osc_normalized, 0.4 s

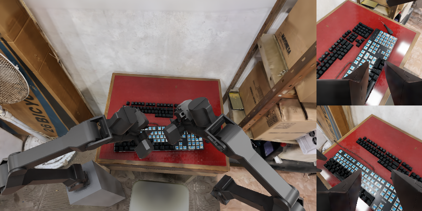R 219 -84 285, 52 52 -67, 68 -74 -5, 39. L 174 18 254, 40 -61 -69, -82 -57 3, 20. Camera -83 -33 933, 47 3 -88, 8 -100 1

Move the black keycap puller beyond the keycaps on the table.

[0.066, -0.561, -0.371, -0.062, 0.277, -0.631, 0.13, 0.059, 0.022, -0.415, 0.187, 0.374, 0.519, 0.62]
